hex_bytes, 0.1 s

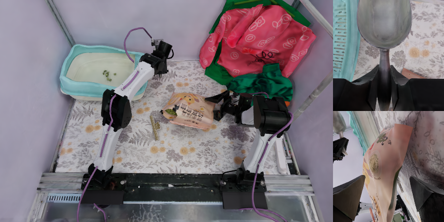R 203 899 561, -72 34 60, 13 93 -35, 84. L -49 793 715, -2 70 72, 100 -4 7, 18. Camera 959, -2 86 51, 100 2 0

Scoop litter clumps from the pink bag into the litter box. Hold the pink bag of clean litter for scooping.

8017FA80080480180A0757818348707F480B80CFFF
